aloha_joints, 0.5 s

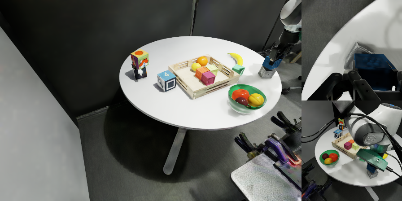R joints -29 31 -4 -116 3 146 -32, 499 -328 106, -1 0 -100, 6 100 0, 49. Camera 144 546 568, 65 -26 -71, -43 -90 -7
[-0.515, 0.537, -0.069, -2.031, 0.054, 2.556, -0.552, 0.55]

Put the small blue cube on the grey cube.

[-0.527, 0.584, -0.068, -2.001, 0.061, 2.579, -0.566, 0.09]
